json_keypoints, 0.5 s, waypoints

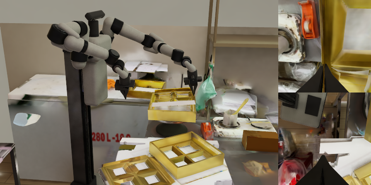R 254 -158 249, -6 20 -98, 97 26 0, 0. L 582 64 238, 13 -2 -99, -96 -25 -12, 1. Camera 904 -1637 865, -34 88 -34, 93 36 0
{"right": {"points": [261.2, -182.9, 366.7, 244.7, -160.9, 249.4, 264.0, -155.7, 249.4]}, "left": {"points": [565.8, 67.0, 356.6, 571.3, 61.3, 236.3, 591.9, 66.7, 238.9]}}

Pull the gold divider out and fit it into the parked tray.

{"right": {"points": [261.1, -183.0, 366.5, 244.5, -161.0, 249.3, 263.8, -155.9, 249.2]}, "left": {"points": [567.5, 53.4, 335.7, 565.8, 53.0, 215.3, 585.0, 58.2, 216.7]}}
